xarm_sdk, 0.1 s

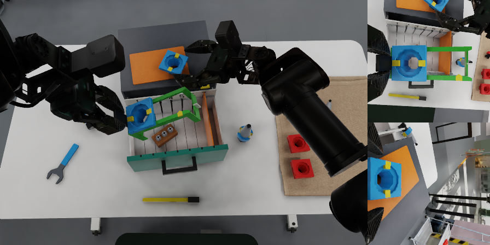R 645 22 167, 35 84 -42, 92 -38 0, 84. L 423 137 289, 6 -37 -93, -99 -17 0, 26. Camera 174 -3 850, 39 1 -92, 0 -100 -1
right.set_servo_cartesian([644.8, 22.0, 167.0, -180.0, -64.9, 67.5])
right.set_gripper_position(752)
left.set_servo_cartesian([422.5, 136.6, 289.0, 179.9, -22.1, -80.1])
left.set_gripper_position(233)

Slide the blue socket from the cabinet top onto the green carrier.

right.set_servo_cartesian([643.1, 23.4, 161.2, -179.3, -64.7, 67.1])
right.set_gripper_position(715)
left.set_servo_cartesian([422.5, 136.6, 289.1, 179.9, -22.1, -80.1])
left.set_gripper_position(0)
